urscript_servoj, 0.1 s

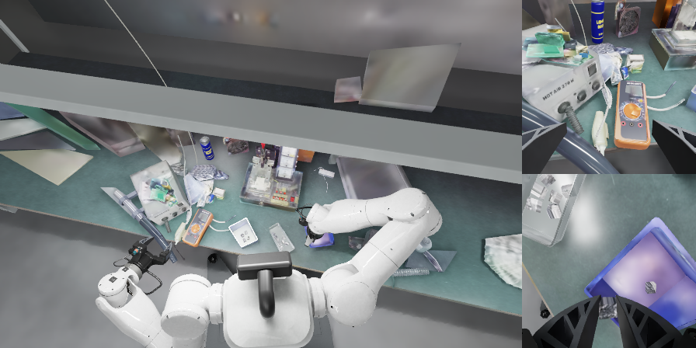R joints 31 -42 -71 -127 104 39 -18, 263 -227 115, 2 -1 -100, 79 -62 2, 14. L joints 122 -80 -153 -120 3 29 -82, 258 421 212, 76 -29 -58, -35 -94 1, 90. Camera -42 0 1273, 49 -1 -87, -6 -100 -2
servoj([0.5343, -0.7398, -1.2314, -2.2099, 1.8104, 0.6751, -0.3081]) # right
rq_move(215) # right
servoj([2.1234, -1.3963, -2.6653, -2.0868, 0.0441, 0.5082, -1.4225]) # left
rq_move(0) # left

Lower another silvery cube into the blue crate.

servoj([0.5610, -0.6766, -1.3661, -2.0806, 1.4592, 0.6333, -0.0110]) # right
rq_move(255) # right
